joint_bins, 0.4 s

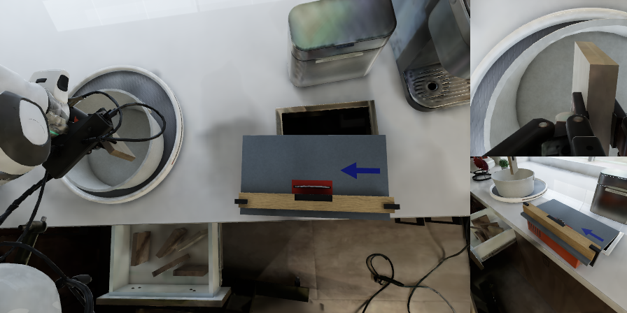R joints 10 16 17 -86 -8 99 -20, 582 247 251, -3 -7 -100, -74 68 -2, 17. Camera 456 -173 881, 17 17 -97, 9 -98 -16

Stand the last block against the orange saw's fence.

116 113 123 108 132 135 100 0
